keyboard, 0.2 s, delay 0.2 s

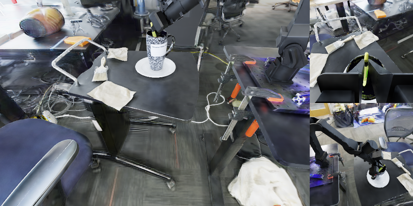R 0 194 637, -68 62 38, 49 0 87, 5. Camera 376, 0 69 72, 100 -1 0

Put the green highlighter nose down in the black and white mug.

> f5 x5
